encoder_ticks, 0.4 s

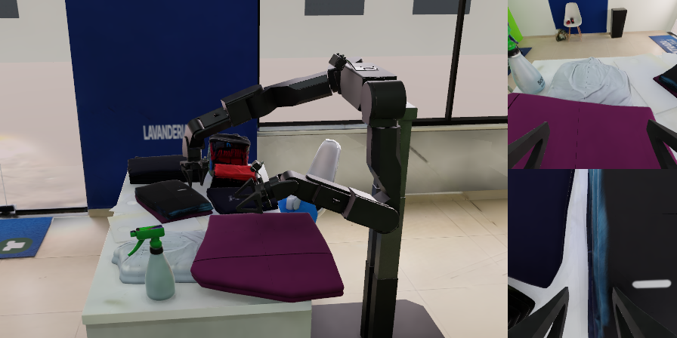R joints -71 15 92 -25 31 64 -39, 583 -235 59, -2 20 -98, 91 40 6, 44. L joints -1 -5 1 113 6 0 -42, 446 229 176, 94 -1 -34, -1 -100 0, 99. Camera 552 1788 853, -9 -94 -34, -100 10 0
1239,2222,3098,1760,2405,2775,1600,44,2037,1988,2062,3337,2112,2047,1568,99

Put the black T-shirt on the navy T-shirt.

1258,2224,3092,1763,2398,2768,1606,45,2034,1990,2061,3336,2109,2048,1571,99
